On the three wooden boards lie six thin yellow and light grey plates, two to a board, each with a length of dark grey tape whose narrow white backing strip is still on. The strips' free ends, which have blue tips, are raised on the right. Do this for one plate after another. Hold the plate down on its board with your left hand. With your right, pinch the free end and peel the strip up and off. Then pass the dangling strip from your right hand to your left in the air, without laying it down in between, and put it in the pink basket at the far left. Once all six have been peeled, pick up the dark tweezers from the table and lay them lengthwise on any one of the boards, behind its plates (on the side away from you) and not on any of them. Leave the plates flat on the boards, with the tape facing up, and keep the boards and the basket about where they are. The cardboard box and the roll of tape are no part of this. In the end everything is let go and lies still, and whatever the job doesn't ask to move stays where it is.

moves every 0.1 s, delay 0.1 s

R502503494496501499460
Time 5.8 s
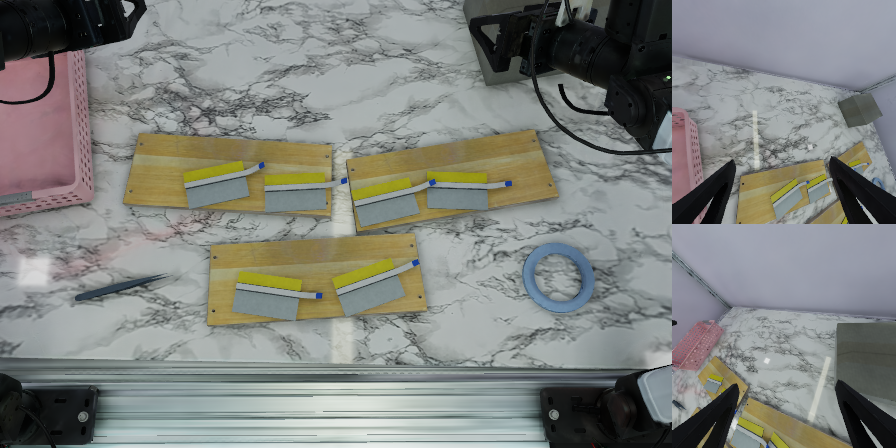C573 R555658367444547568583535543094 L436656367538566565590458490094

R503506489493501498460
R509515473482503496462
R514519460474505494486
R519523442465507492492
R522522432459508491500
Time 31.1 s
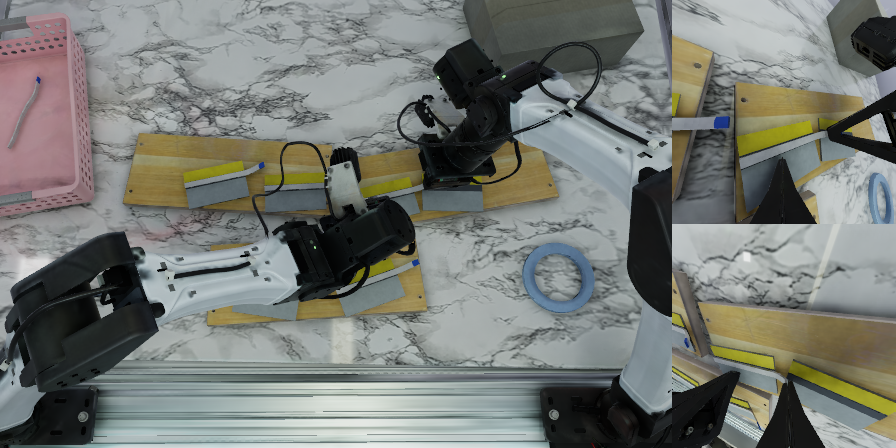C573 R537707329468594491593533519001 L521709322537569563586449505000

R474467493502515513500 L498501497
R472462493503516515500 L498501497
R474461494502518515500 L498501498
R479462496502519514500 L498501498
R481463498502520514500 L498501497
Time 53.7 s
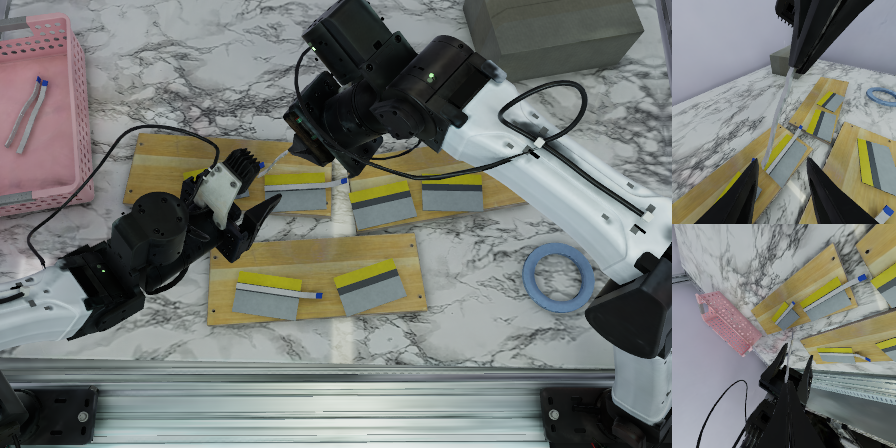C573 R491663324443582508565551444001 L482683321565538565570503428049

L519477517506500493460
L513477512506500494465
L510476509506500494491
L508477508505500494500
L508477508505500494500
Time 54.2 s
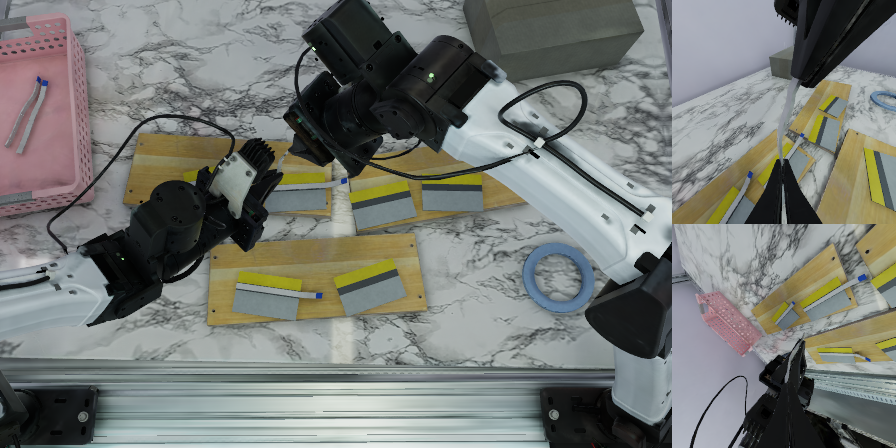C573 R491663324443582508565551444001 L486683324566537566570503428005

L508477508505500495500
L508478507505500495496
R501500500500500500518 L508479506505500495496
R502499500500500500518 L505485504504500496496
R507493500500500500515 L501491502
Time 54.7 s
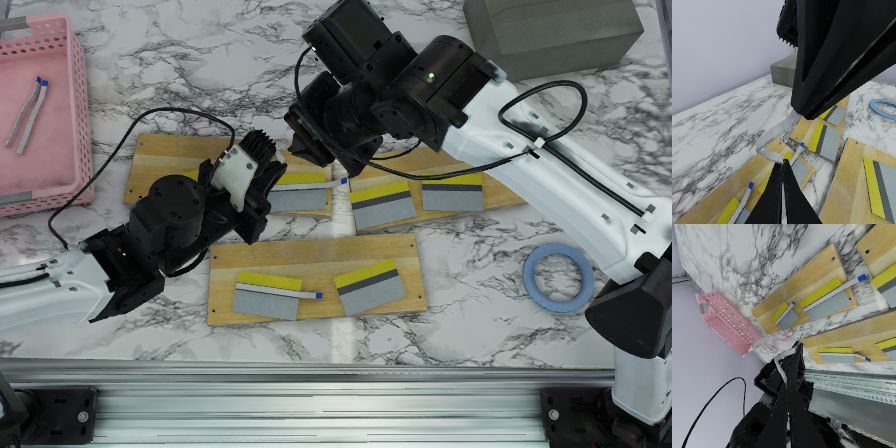C573 R491663324443582508565551444010 L487678326567532567570503429005

R512487501 L497495501500499500496
R517484499 L482493504495497503496
R521479499501499500500 L468488507491494504496
R517492485504494498500 L443489512485489507496
R512505471507489497500 L426493513480486508496
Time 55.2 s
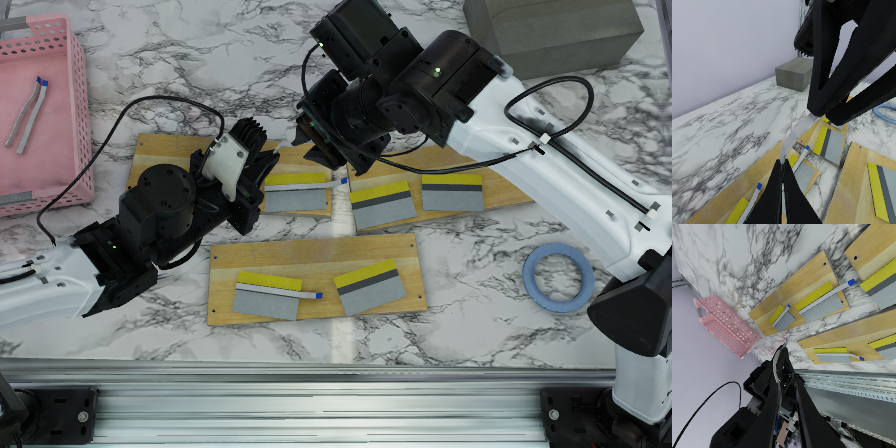C573 R494663325445583508565549442018 L483675329565533569573501431005

R505533448511482493524 L414506513474484511496
R496551435515477491524 L409520511469484513496
R488555429518474491516 L409528507466485514496
R485549433521473493500 L409530502464485514496
R486531454520479496500 L410528498464486513496
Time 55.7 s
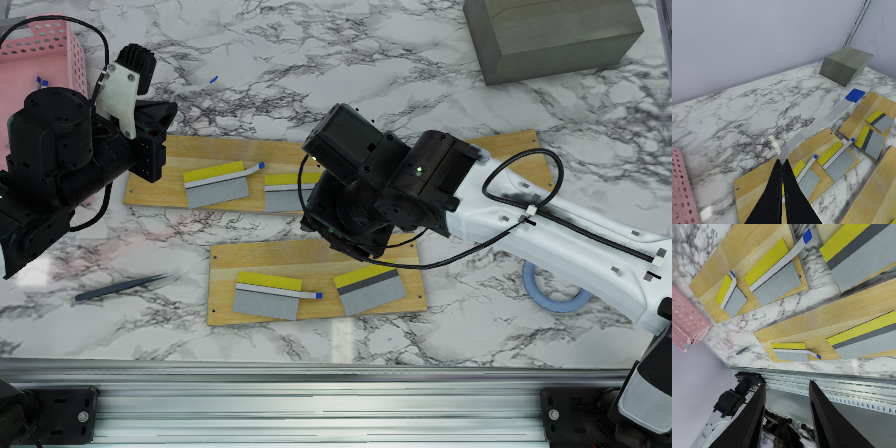C573 R497683299457590499584540462042 L449668342543552574588494453005

R488518470519483499500 L412524496464487513496
R490508491515490502500 L414528495463488512496
R493507502511495503500 L415536494462488512496
R496505508508498503500 L416548491461488511496
R496503508507499503500 L417555490462488510496
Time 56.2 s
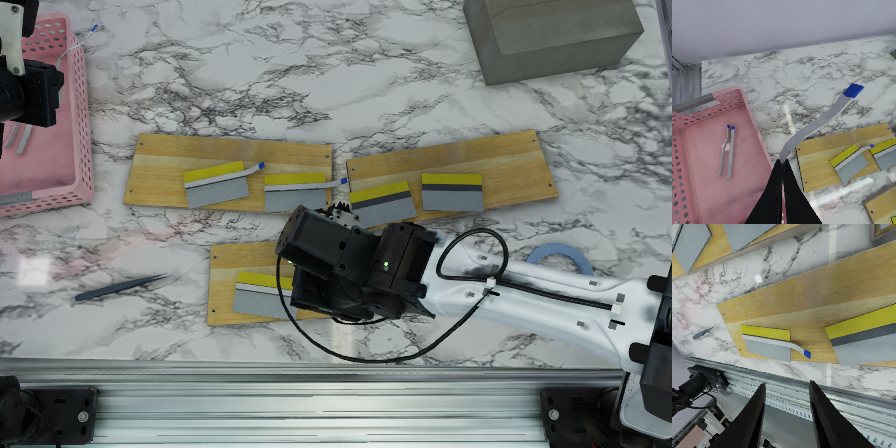C573 R495695286461592503591539483042 L412670352518576562598494480005

R497501506505499502500 L429564488466490508496
R499500505504499502500 L438569487469491507496
R499498505504499501500 L460571483476495506496
R500498504504499501500 L476568484482497504496
R500497504504499500500 L491558485489500503496
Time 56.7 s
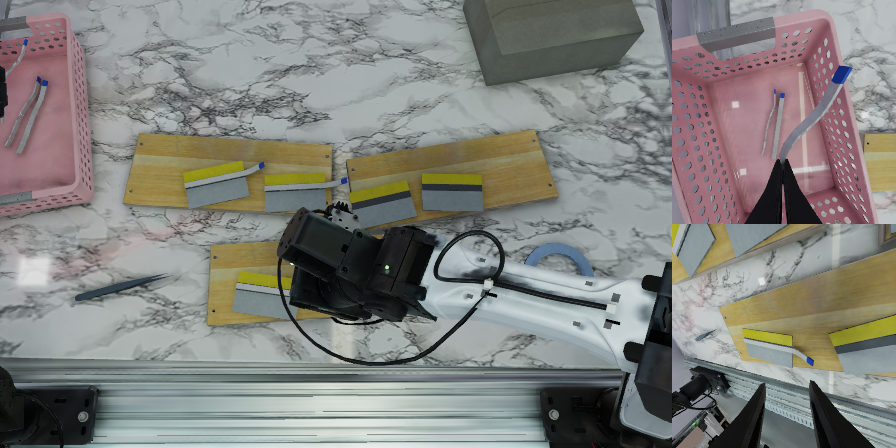C573 R494696287459591505590541484042 L386692355504593537600497497004

R500497504503499500500 L498553485492501502496
R501497504503499500500 L500544483493501502496
R500497502 L500533484494501501496
R500497501 L500523484494501501496
R500497500 L501517483494501501496
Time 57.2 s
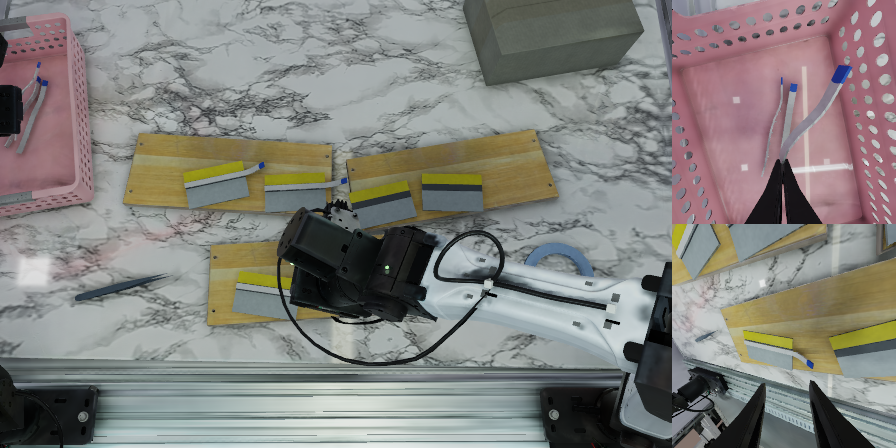C573 R494696288460591507590541486042 L384704355502594535600499498004

R500497500 L502516481492501501518
R500497500 L502517478491501500518
R500498500 L502507477490501500516
L502497477490501500500
L504473477491501500500
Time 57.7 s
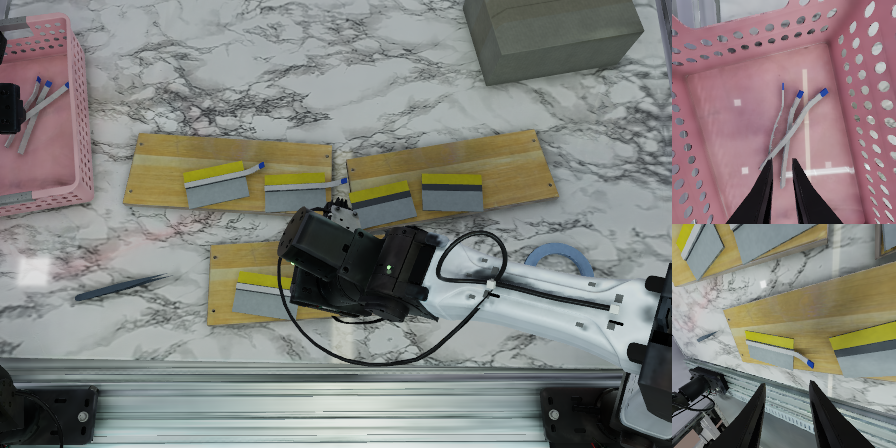C573 R494695288459591508590542486042 L384704356501593536600499498021

L504448480493501500500
L515430478496502497500
L527422472499503495500
L549441453498505490500
L568463440496506485500
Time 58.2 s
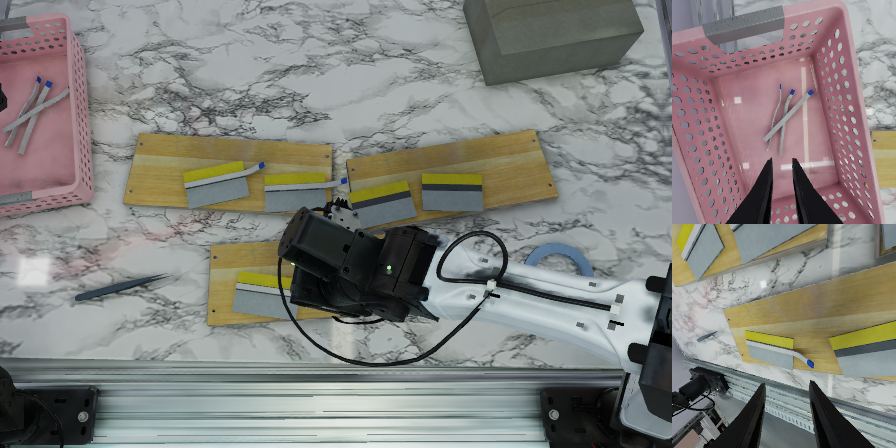C573 R494695288459591508590542486042 L386687353502594535600499497021

L582485432495507481500
L586501427494506479500
L584506429494505478500
L583503435497504477500
L582499440499503477479
